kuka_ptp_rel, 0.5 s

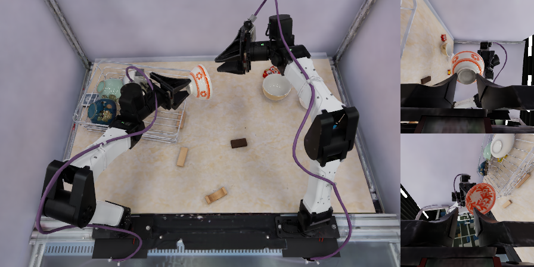R joints 15 115 112 -24 -65 59, 428 -27 335, 13 98 -18, 6 -18 -98, 39. L joints -17 80 48 26 23 -86, 385 85 275, 76 -65 -10, 6 -9 99, 48. Camera -162 16 957, 48 3 -88, 0 -100 -3

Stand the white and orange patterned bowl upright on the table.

R: PTP_REL {A1 0.16, A2 -0.17, A3 -0.11, A4 0.30, A5 -0.33, A6 0.15}
R: GRIP(39.8)
L: PTP_REL {A1 -0.05, A2 0.08, A3 0.08, A4 0.00, A5 -0.06, A6 0.00}
L: GRIP(5.9)
